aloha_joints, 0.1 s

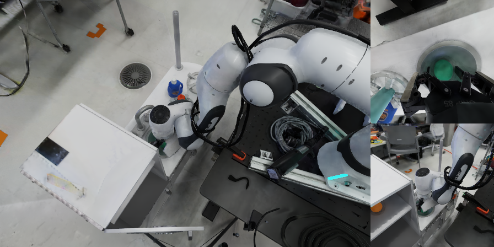R joints 1 87 14 -75 -52 157 63, 587 171 -19, 7 -5 -100, 20 98 -4, 79. Camera 296 435 1062, 22 -33 -92, -83 -56 0
[0.020, 1.515, 0.242, -1.313, -0.913, 2.747, 1.093, 0.90]

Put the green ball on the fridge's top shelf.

[0.036, 1.557, 0.236, -1.253, -0.911, 2.746, 1.077, 0.90]
